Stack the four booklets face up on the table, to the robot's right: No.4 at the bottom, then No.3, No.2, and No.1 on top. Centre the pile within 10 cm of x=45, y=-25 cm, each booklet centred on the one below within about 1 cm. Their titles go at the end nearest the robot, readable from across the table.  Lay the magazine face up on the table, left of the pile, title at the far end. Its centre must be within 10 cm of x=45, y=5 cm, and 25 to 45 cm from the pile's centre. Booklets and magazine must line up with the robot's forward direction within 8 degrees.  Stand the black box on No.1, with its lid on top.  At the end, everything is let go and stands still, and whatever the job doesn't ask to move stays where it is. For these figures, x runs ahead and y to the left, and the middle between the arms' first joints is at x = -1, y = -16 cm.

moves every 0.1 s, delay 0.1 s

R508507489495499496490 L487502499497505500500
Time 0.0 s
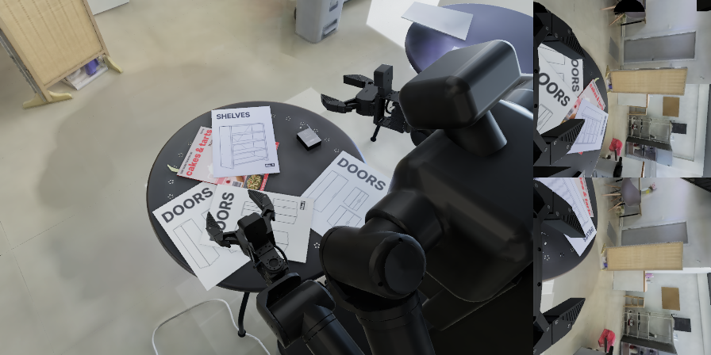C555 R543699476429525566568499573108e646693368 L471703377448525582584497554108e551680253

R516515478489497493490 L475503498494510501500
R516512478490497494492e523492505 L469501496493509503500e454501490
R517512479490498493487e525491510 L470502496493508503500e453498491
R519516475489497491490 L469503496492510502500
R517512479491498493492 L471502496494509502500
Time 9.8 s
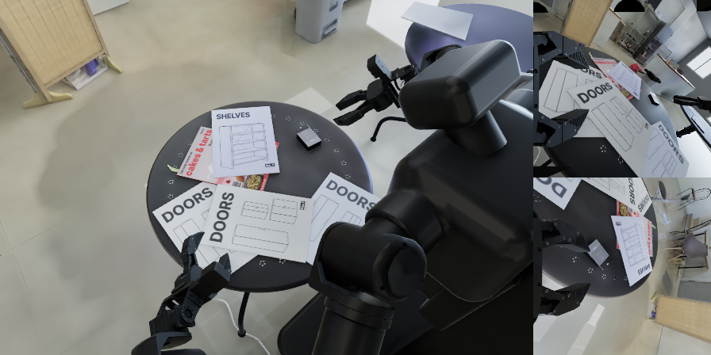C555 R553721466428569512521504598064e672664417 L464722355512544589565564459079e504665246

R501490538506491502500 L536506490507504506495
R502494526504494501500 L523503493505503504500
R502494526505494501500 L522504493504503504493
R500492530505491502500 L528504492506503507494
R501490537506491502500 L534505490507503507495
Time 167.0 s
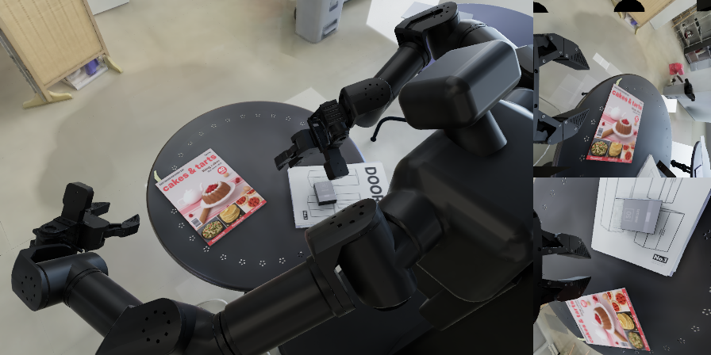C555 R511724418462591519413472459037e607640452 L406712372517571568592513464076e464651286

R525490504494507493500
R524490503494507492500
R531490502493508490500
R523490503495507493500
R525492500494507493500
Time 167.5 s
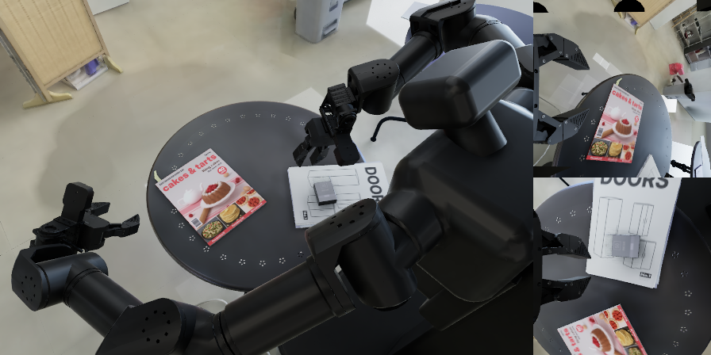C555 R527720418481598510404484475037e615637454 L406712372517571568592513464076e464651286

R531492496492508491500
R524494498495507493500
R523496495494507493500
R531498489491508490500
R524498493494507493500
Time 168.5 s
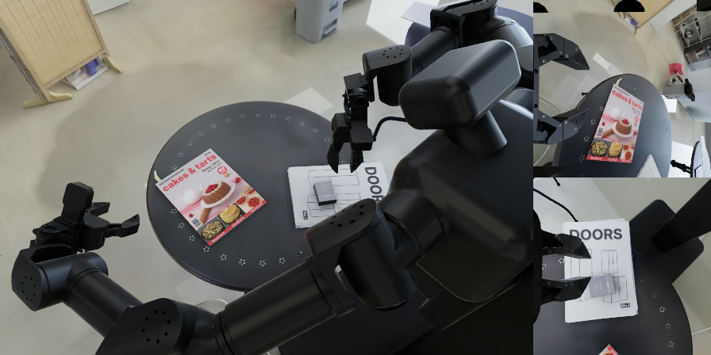C555 R554718407509598484400510501037e626637454 L406712372517571568592513464076e464651286

R525501487493507493500
R525501487493507493500
R530501483491508491500
R524501487493507493500
R524500487493507493500
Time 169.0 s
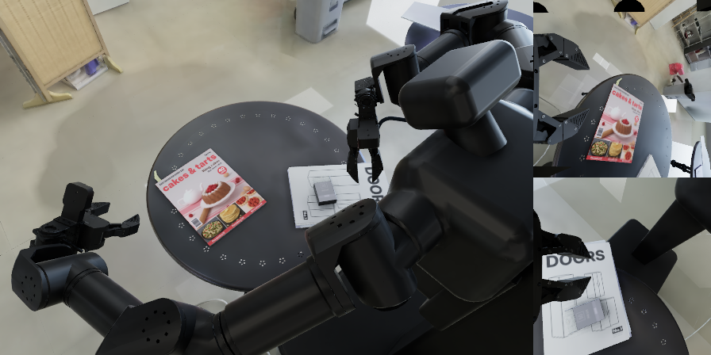C555 R568719399520593468404525512037e633639452 L406712372517571568592513464076e464651286

R529500484491508491500
R524501487493507493500
R524501486492508492500
R526501483491509491500
R519502489494507493500
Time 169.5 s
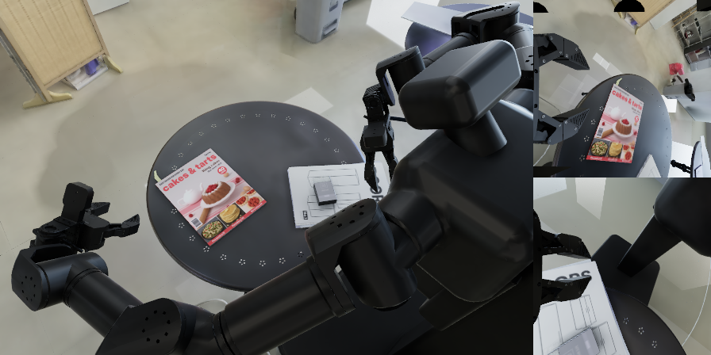C555 R581719390528583451411541519037e640640451 L406712372517571568592513464076e464651286

R515501490494506494500
R513500489493507495500
R513501490494507495500
R509501493495505496500
R507501494496505496500
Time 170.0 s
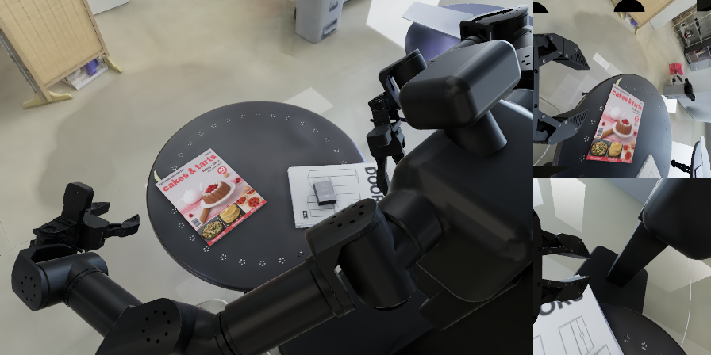C555 R587719385529574439417551523037e646641449 L406712372517571568592513464076e464651286

R505501495496505497500
R505501495496505497500
R505501495497504497500
R505501495497504497500
R504501495496504497500
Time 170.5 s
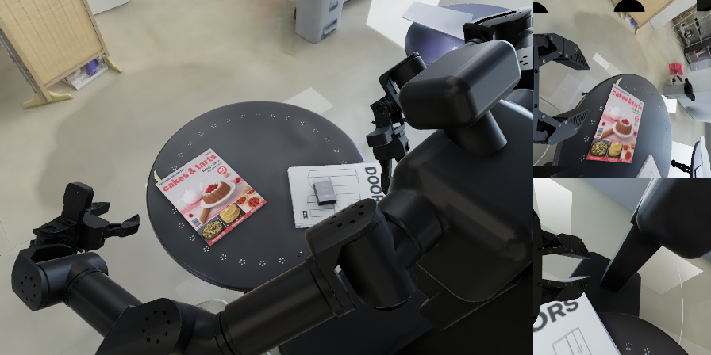C555 R590719381528568432422557525037e648642448 L406712372517571568592513464076e464651286

R503501498498503498500
hold
hold
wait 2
R505500492495506496500
R510500484489511493500
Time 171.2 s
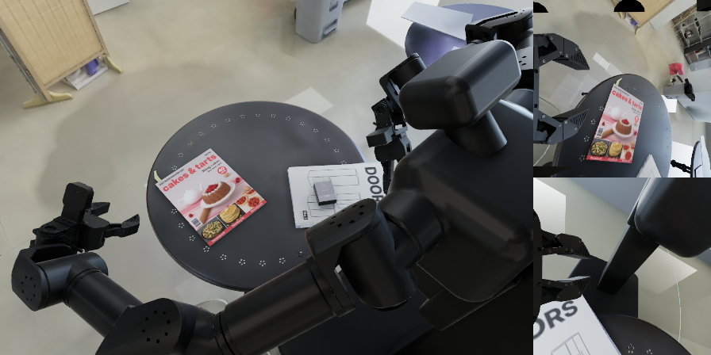C555 R591719380527565429424560526037e650642447 L406712372517571568592513464076e464651286

R513502482488513491500
R514503482488513491500
R514502481488513491504
R514503482488513490500
R512503485488513491500
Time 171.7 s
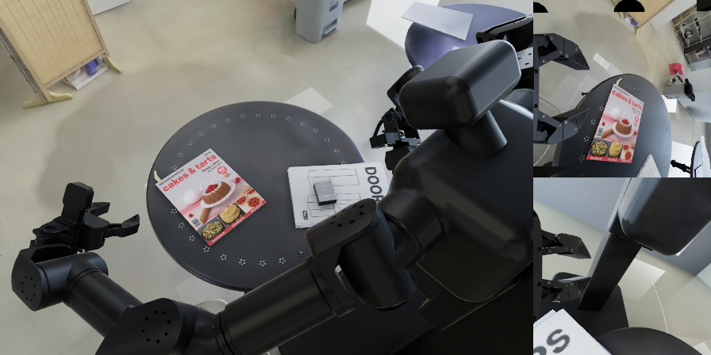C555 R596719370515542411442577526039e657643443 L406712372517571568592513464076e464651286

R510503488488514491500
R506503494489515491500
R503503498489515492500
R500504503490516493500
R498504506491516493500
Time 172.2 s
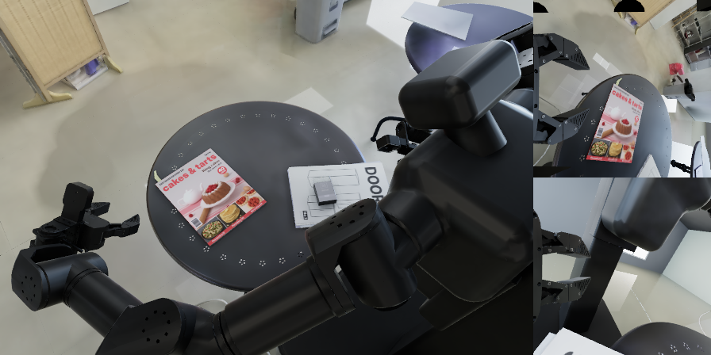C555 R598720367494521403459588522040e662643440 L406712372517571568592513464076e464651286

R497504508491516493500
R496503508491516494500
R496504509491517494500
R496504509491517493500
R498505511491516493500
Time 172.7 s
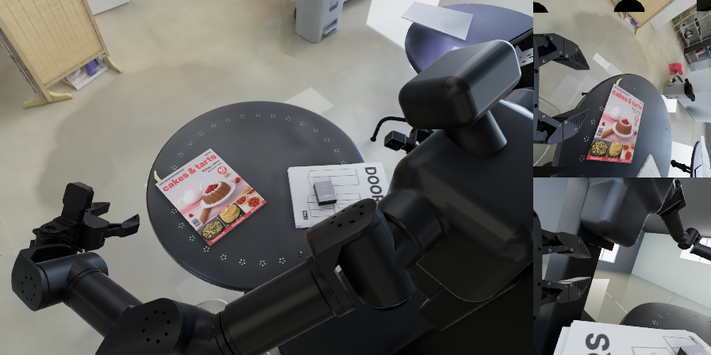C555 R594721371469509405473595518040e665643438 L406712372517571568592513464076e464651286

R498506513492516494500
R499510518493517495500
R501511521493518495500
R504515526494518495505
R506517530495517495505
